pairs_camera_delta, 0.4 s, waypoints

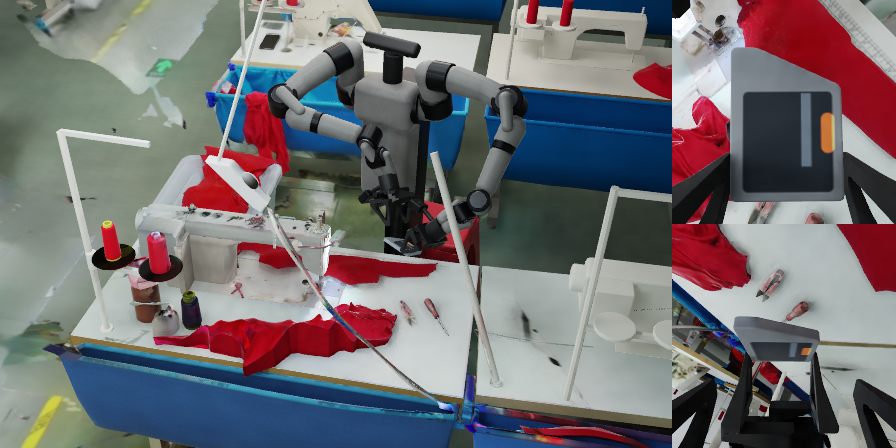R 176 -10 2415, 20 98 -6, 65 -9 76, 89. L 215 70 2386, -62 51 60, 65 -10 75, 68. Camera 1600, 0 -81 -58

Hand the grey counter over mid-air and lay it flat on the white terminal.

R: position x=+13 y=+60 z=-12 rotation rx=-0.3 ry=-0.2 rz=+0.1 grip=+1 | L: position x=+0 y=+0 z=+1 grip=-41
